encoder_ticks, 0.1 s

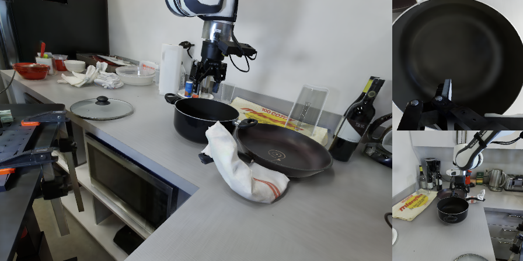R joints 8 29 -4 -109 5 138 -106, 625 45 172, -2 2 -100, -96 -29 1, 88. Camera 301 -519 342, 43 79 -43, 90 -42 13
2135,2382,2001,811,2101,3615,845,88

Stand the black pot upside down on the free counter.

2098,2453,2008,917,2106,3580,766,88
